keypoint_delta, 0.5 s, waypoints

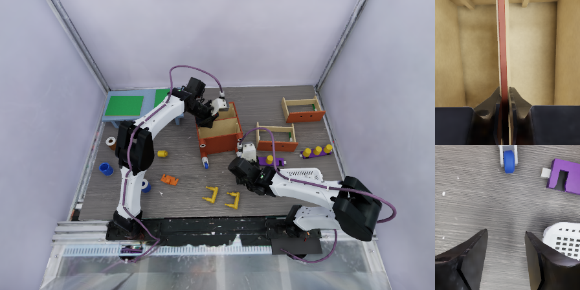R 105 863 374, -7 72 69, 99 -5 16, 39. L -37 817 585, 62 78 12, 15 3 -99, 8. Camera 929, -1 86 51, 100 1 0

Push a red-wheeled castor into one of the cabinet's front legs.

R641486467486501493494505499 L498502500496502508498502494
